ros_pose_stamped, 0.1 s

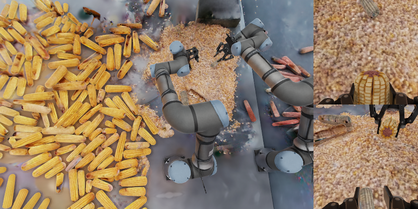R 713 -59 105, -29 62 -73, 90 43 1, 42. L 686 135 75, 5 -41 -91, -99 -12 1, 51. Camera 124 416 1240, 25 -2 -97, -8 -100 0
right_pose: {position: {x: 0.7129, y: -0.0590, z: 0.1051}, orientation: {x: -0.497, y: -0.785, z: -0.201, w: 0.311}}
right_gripper: {position: 0.0417}
left_pose: {position: {x: 0.6863, y: 0.1354, z: 0.0755}, orientation: {x: 0.732, y: -0.647, z: 0.158, w: 0.143}}
left_gripper: {position: 0.0513}

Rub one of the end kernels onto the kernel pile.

right_pose: {position: {x: 0.7006, y: 0.0178, z: 0.1161}, orientation: {x: -0.532, y: -0.691, z: -0.300, w: 0.387}}
right_gripper: {position: 0.0416}
left_pose: {position: {x: 0.6861, y: 0.1353, z: 0.0754}, orientation: {x: 0.732, y: -0.647, z: 0.158, w: 0.143}}
left_gripper: {position: 0.0106}
